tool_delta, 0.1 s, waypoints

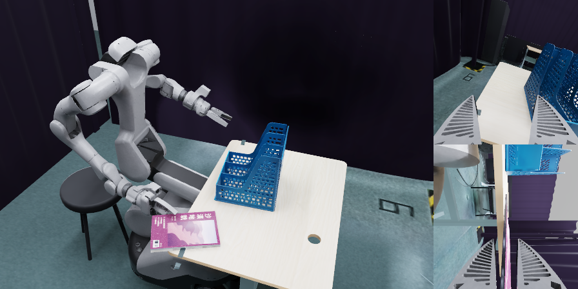R -175 1096 1082, 82 4 -57, 3 -100 -2, 44. L 54 939 1578, 87 40 -30, -19 -29 -94, 119. Camera 1102, 0 56 83, 100 0 0

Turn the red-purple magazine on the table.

R506500503500500499502
